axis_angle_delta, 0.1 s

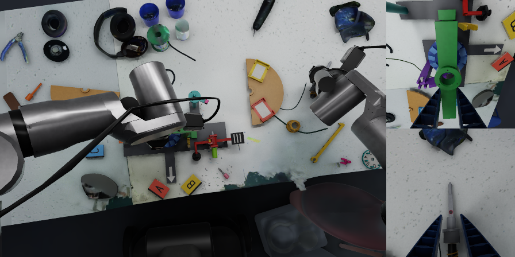R 491 -502 52, 45 -36 -82, -62 -78 0, 31. L 370 37 130, 0 14 -99, -100 2 0, 24. Camera 241 -57 859, 17 -2 -99, -11 -99 0

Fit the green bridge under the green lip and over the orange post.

right position: 0.0 0.0 0.0; rotation: -0.36 0.81 -0.46 0.1; gripper: 3.0
left position: 0.1 -0.5 -0.1; rotation: -0.61 -0.70 -0.38 0.2; gripper: 1.2
